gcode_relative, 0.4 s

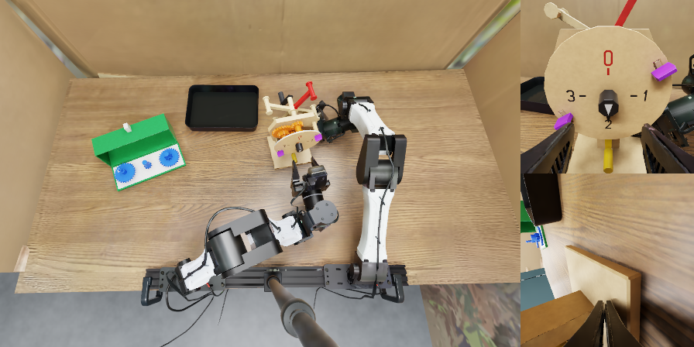R 469 -116 24, -6 83 -55, 5 -55 -83, 0. L 318 -89 159, 98 18 0, 18 -98 -1, 53. Camera 33 34 893, 33 1 -94, -1 -100 -1

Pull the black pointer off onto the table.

T1 G91 G1 X-4.7 Y-6.7 Z-18.9 A-3.0 B1.2 C0.6 S0.0
T2 G91 G1 X30.1 Y4.5 Z2.0 A-0.5 B0.0 C0.5 S53.9
